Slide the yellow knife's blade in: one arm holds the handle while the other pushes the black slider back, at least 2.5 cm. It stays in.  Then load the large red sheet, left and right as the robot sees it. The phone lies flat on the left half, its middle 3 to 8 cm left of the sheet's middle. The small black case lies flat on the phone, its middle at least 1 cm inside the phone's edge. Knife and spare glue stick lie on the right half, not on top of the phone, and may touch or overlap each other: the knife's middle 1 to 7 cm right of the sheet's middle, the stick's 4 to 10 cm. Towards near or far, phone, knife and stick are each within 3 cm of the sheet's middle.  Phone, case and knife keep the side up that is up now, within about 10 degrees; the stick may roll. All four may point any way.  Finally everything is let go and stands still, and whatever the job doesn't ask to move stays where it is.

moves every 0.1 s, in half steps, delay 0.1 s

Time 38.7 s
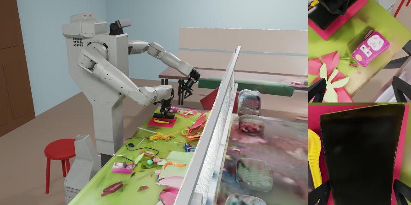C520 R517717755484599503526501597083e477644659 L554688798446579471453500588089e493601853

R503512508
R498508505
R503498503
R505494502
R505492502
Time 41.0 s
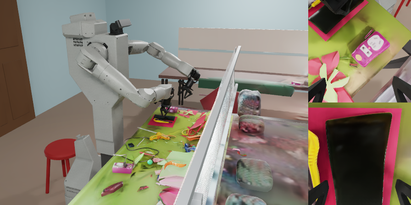C520 R517712758484599505525499597089e475647659 L554688798446579471453500588089e493601853

R491442465
R472470429498514501500
R458488402498524501500e481490388
R444504374497528503493e465492362
R438510359497528503493
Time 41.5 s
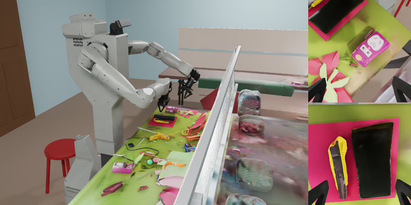C520 R511699748484598508534498594088e474643645 L554688798446579471453500588089e493601853

R441506354498530501492e434496352
R430506349499532503500e419494346
R421506341499534503494e404490341
R415506331499538503500e386486337
R407506321499540503494e365484334
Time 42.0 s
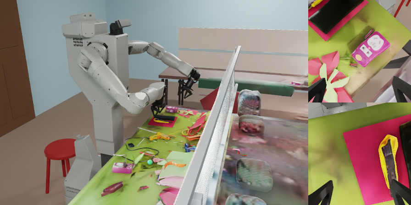C520 R501699723486598510551498586076e463642619 L554688798446579471453500588089e493601853

R400506313499542504500e345478331
R394506302499544504494e325470329
R390504291499548503500e306458330
R382502281499550503494e286446331
R381502284499550504500e279438342
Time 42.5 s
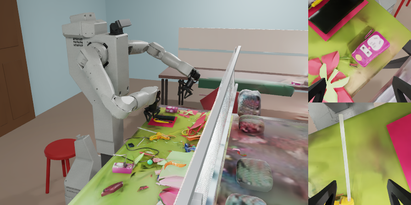C520 R490700700487598514566498575066e445639598 L554688798446579471453500588089e493601853

R391502305498544505500e297440363
R390502308497544503500e292432373
R400500330497538503500e312434394
R401500332498538505500e311426402
R410500352498534505500e333430420
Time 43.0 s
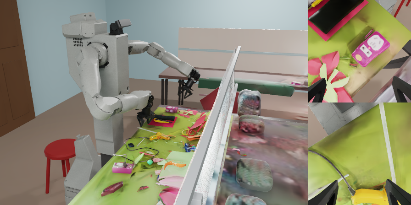C520 R479700679489598516578498563063e423633582 L554688798446579471453500588089e493601853

R412500351497534503492e334424428
R426502378497528503492e361434446
R425502376498528505500e361428452
R439502401499522504500e390440466
R445510412499520504500e403444473
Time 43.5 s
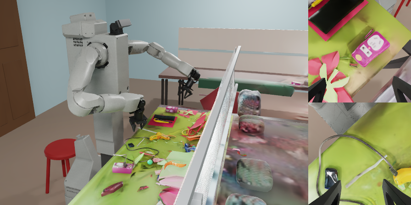C520 R468700658492598518588498548055e400623572 L554688798446579471453500588089e493601853

R448518421498520505500
R462540448498512505500
R476556470
R487550492
R487540498
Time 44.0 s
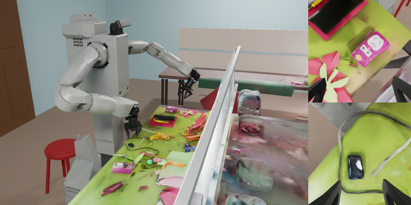C520 R461707644493598519593499538055e386616569 L554688798446579471453500588089e493601853

R492520503
R494508502
R492504501
R491504499
R491504499
R491504499
R492504501
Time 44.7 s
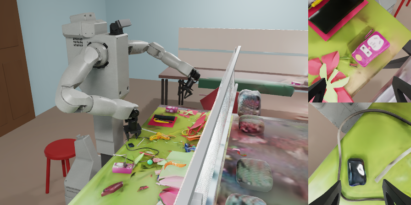C520 R461710645493598519592499538055e387618569 L554688798446579471453500588089e493601853

R496502499
hold
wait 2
R499510496500498500493
R498520494500494500493
R495530491500494500491
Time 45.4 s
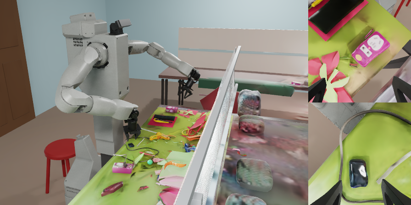C520 R460711644492598519592500540050e387618569 L554688798446579471453500588089e493601853

R495534493500494500500
R497534499
R498532501
R501526504
R499520504
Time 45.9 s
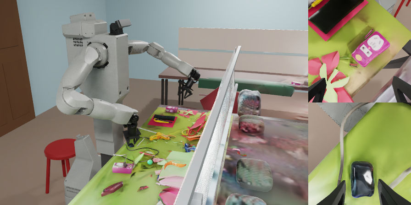C520 R459718643492598518591500542043e387620570 L554688798446579471453500588089e493601853

R501512502500500500472
R501504502502500499472
R506504504503502497484
R506504506503502497484
R506504506501502497484
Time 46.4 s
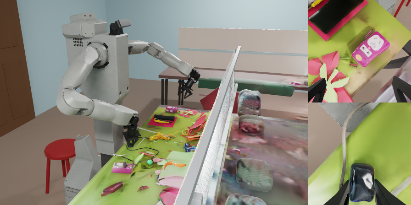C520 R458720642490598518590502543032e387621570 L554688798446579471453500588089e493601853

R506504506
R506504506
R506504506
R506504506
R506504506
R506504506
R506504506
R506504506
R506490506
R506478506
R506448504
R503424501
R515424507
R526438520
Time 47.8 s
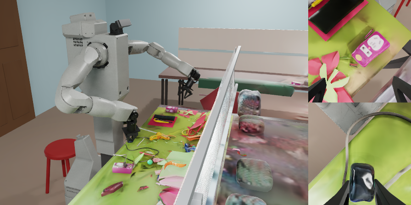C520 R458711644490598519590501543032e387619570 L554688798446579471453500588089e493601853

R538462563
R549478595
R559490610
R545494584e563562533
R542496576e558560536
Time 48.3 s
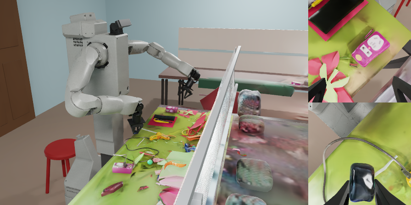C520 R467704661491598519591500542032e399626573 L554688798446579471453500588089e493601853

R528500554
R528504573
R526498561
R535498574
R532498559
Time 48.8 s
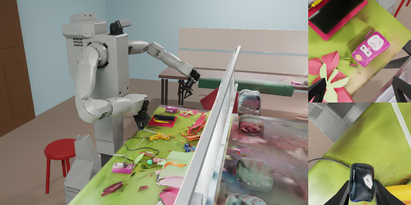C520 R474704675491598519591500542032e412637581 L554688798446579471453500588089e493601853

R546496581
R555496605
R567494631e607558595
R575494647e616556609
R576494656e620550620
